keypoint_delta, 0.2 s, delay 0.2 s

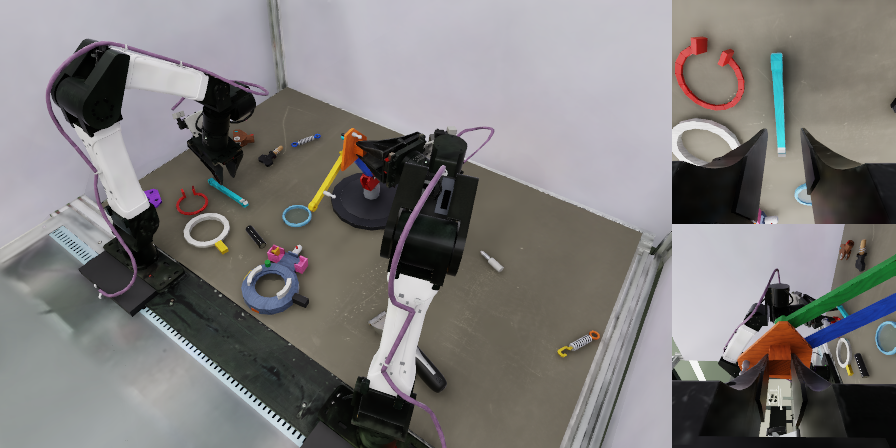R 56 548 720, -63 0 78, 1 100 1, 21. L -279 715 837, -26 95 20, 64 1 77, 35. Camera 776, 0 73 68, 100 1 0

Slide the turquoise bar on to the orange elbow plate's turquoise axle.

R500500500500521500500479500 L497499494499499507495500500
